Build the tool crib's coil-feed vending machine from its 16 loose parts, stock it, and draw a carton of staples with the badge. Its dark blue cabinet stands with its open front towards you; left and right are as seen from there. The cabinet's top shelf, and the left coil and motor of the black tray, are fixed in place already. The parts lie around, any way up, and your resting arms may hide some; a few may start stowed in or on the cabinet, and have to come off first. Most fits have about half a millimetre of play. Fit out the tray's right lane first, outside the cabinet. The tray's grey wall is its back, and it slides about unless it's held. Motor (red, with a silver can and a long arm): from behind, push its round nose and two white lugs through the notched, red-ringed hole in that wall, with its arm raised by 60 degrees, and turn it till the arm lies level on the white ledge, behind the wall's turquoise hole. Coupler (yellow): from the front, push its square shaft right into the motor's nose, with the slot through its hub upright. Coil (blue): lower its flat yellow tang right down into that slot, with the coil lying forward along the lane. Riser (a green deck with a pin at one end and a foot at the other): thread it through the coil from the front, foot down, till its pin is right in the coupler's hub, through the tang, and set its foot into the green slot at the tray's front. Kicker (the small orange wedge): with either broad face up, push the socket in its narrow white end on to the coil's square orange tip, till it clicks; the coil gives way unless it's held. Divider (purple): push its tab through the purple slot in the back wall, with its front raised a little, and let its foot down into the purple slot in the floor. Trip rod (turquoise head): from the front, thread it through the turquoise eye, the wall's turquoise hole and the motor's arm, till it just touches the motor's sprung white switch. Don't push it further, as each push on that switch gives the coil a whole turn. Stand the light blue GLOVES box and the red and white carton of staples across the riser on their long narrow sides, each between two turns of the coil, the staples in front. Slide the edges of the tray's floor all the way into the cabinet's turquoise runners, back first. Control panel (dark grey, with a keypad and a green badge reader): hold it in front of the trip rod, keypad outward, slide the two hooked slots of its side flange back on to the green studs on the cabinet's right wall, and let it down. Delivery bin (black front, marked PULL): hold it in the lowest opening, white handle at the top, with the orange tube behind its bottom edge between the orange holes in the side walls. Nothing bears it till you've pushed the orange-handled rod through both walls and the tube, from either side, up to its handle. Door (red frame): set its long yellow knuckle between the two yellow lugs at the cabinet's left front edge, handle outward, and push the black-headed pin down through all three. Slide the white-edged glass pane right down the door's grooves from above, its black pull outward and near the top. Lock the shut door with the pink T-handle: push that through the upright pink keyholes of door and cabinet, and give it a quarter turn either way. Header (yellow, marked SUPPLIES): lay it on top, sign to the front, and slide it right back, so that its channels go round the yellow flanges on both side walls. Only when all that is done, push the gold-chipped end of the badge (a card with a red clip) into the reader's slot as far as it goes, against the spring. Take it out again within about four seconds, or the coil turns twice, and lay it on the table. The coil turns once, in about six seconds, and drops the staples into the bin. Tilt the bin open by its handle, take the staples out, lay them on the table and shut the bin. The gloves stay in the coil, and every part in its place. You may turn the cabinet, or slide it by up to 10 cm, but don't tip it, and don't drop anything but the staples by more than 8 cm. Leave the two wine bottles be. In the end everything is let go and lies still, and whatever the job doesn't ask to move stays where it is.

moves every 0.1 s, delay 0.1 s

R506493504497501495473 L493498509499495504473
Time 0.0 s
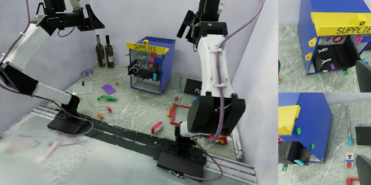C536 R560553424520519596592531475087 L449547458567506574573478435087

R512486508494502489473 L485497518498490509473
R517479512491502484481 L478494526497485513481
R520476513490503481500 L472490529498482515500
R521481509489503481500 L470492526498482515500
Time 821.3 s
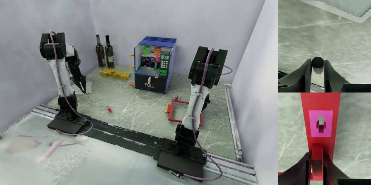C536 R583652410505600507596498473010 L407651463513599489579496561013

R475478519518502496491 L524450504511505502490
R482481518515502497491 L518460505509503501490
R483480520517502497491 L518460506510502502490
R483478521518503496491 L519460506511502502490
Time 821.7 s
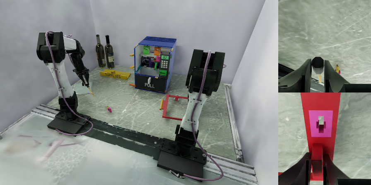C536 R575647413508598519596497473010 L414639464511599499583491555013

R479477522520503496491 L523455507513504503490
R485478520517502496491 L517461507512503503490
R487477522518503495491 L517460508513503503490
R487478522518504494491 L517461507513503503490
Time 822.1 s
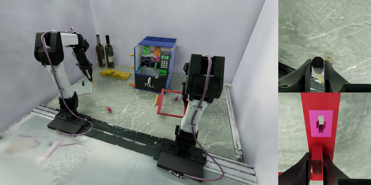C536 R568643417510594532596499473010 L421629466511599508587486548013

R482476523519504494491 L522456510515504504490
R488477521517503495491 L517461508514503503490
R489474523519504495491 L516461509515502503490
R489475524520505494491 L516461509515502504490
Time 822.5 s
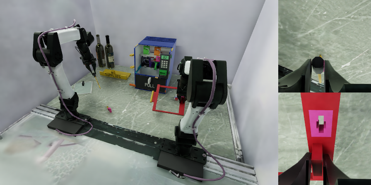C536 R561639420513589543596499474010 L428620468510598518590483540013

R483472525522504493491 L521455511518504504490
R489474523519504495491 L516462510515503503490
R490472525521505495491 L515462510516502503490
R489471526522506495491 L515462510516502503490
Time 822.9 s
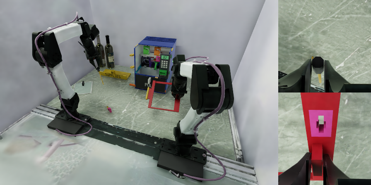C536 R555635424517583553597498474010 L435611470509595529593481532013

R483469527523505494491 L520456512519504503490
R480464529526505494491 L526453514521505503490
R482461531527506494491 L525454515521505503490
R484462530527507494491 L523458516520504504490
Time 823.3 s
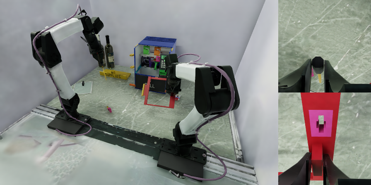C536 R547631428520574564597496475010 L443601472510590542595479521013

R483460530528507495491 L523460518520504504490
R482458530529507495491 L524460519521504504490
R483460529528507496491 L522461518520503503490
R482458530528508496491 L525458519522504503490
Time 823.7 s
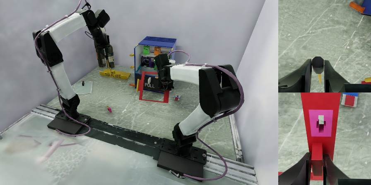C536 R539625433523560577597495475010 L452591474512583554598480510013

R481458531529508496491 L526455521524505502490
R483461528527508497491 L525457521523505502490
R481458528528507497491 L528456523524506502490
R481455528529507497491 L530454524526506501490
